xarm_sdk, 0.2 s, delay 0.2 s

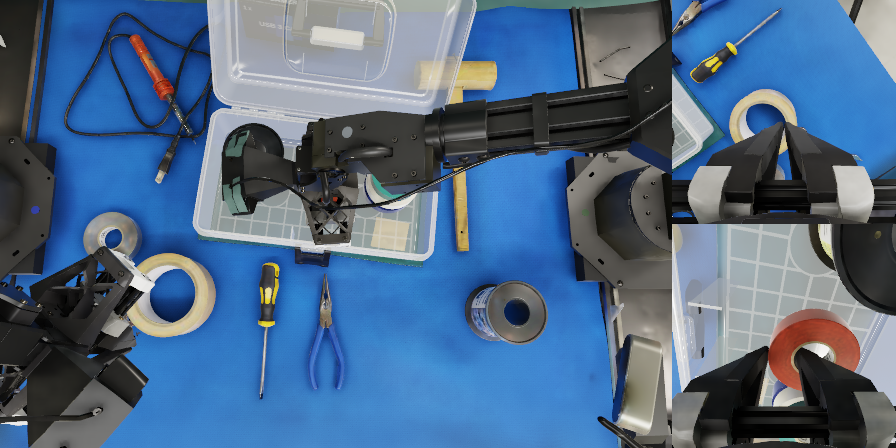R 14 -14 55, 0 0 -100, 100 6 0, 21. L -171 189 192, -18 -25 -95, -77 63 -2, 0. Camera -136 3 669, 19 -5 -98, 1 -100 5
right.set_servo_cartesian([13.8, -13.8, 55.2, 179.9, 0.0, 93.6])
right.set_gripper_position(276)
left.set_servo_cartesian([-170.6, 189.0, 192.4, -178.6, -18.1, -129.8])
left.set_gripper_position(1)

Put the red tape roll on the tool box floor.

right.set_servo_cartesian([13.9, -8.3, 40.6, 179.9, -1.3, 92.7])
right.set_gripper_position(0)
left.set_servo_cartesian([-171.1, 199.1, 174.2, -179.6, -17.1, -124.9])
left.set_gripper_position(0)
